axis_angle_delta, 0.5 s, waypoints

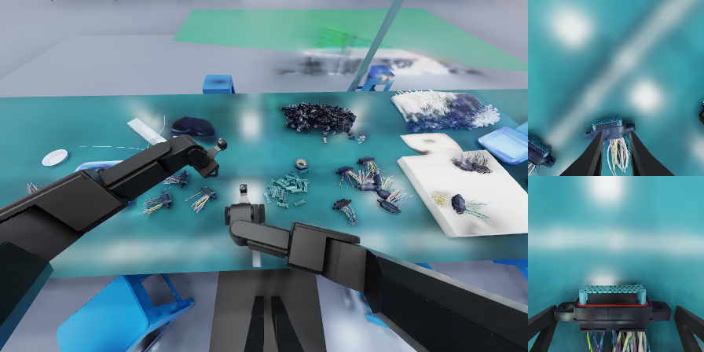R 384 94 25, 24 2 -97, 7 -100 0, 99. L 520 222 132, 12 -12 -99, -71 -71 1, 22. Base. Camera 219 25 628, 50 0 -87, 0 -100 0

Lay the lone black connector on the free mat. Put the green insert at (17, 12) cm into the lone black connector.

right position: 0.2 0.0 6.0; rotation: 0.18 -0.97 0.17 8.5; gripper: 10.0
left position: 0.2 -0.1 -0.1; rotation: 0.01 -0.17 0.99 3.1; gripper: 2.4
base: 0.0 0.0 0.1
